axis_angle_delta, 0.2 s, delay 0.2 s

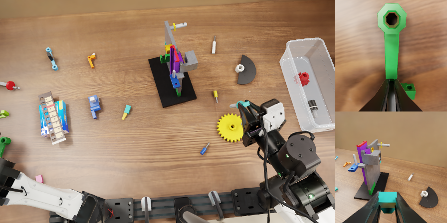R 218 -167 239, 93 34 -15, 35 -94 0, 17. L 176 584 32, 15 -2 -99, -26 -96 -2, 7. Camera -41 47 891, 37 -2 -93, -8 -100 -1

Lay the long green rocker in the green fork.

right position: 0.0 0.0 0.0; gripper: 0.0
left position: 0.0 -0.2 1.5; rotation: -0.09 -0.12 0.99 0.4; gripper: 0.0
